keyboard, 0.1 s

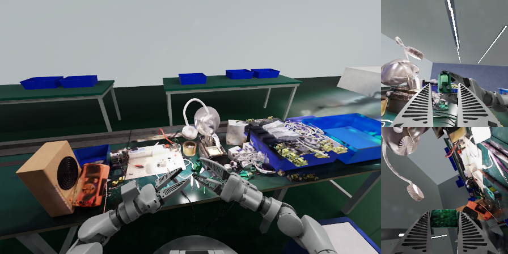R 34 450 446, -86 -21 47, -38 87 -31, 65. L -31 460 414, 85 -28 46, 44 -12 -89, 60. Base. Camera 614, 0 50 86, 100 0 0

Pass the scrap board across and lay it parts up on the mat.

R> x5 L> d9 r3 w5
